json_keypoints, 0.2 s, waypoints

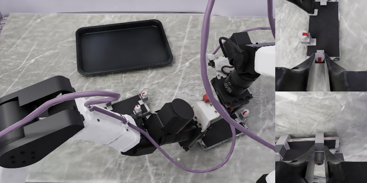R 274 -266 44, 15 6 -99, 34 -94 0, 16. L 202 -176 48, 37 -80 -47, -91 -42 0, 16. Camera -116 2 711, 57 0 -82, 0 -100 0
{"right": {"points": [255.8, -273.4, 162.0, 268.0, -249.1, 43.7, 280.5, -283.2, 43.6]}, "left": {"points": [158.0, -79.1, 104.4, 185.6, -183.1, 48.2, 218.5, -168.0, 48.1]}}

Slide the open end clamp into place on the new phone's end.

{"right": {"points": [254.8, -272.4, 159.1, 270.7, -256.4, 40.8, 277.6, -275.2, 40.9]}, "left": {"points": [158.1, -79.2, 104.6, 176.4, -187.2, 48.2, 227.6, -163.9, 48.1]}}
